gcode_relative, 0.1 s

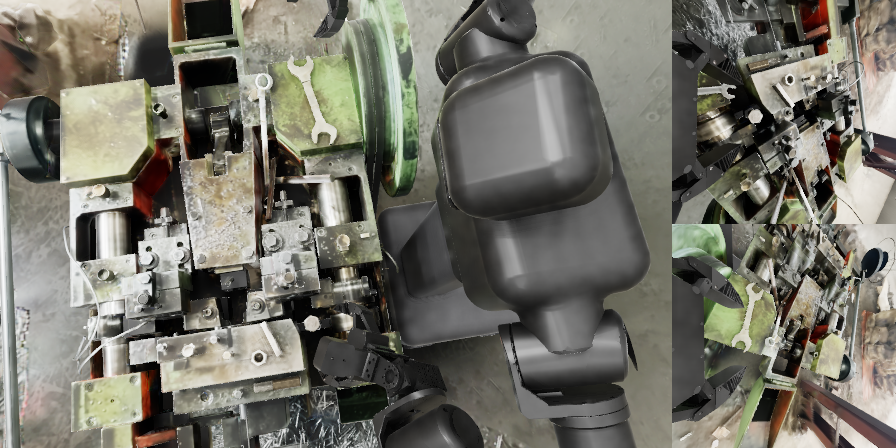R 266 -434 157, 52 24 -82, 40 -92 -2, 94. L 309 158 42, 50 -37 -78, -45 -88 13, 94. Camera 290 164 913, -4 -24 -97, -99 15 0

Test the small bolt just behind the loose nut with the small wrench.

T2 G91 G1 X-10.4 Y6.7 Z-7.5 A1.9 B3.7 C1.9 S94.4
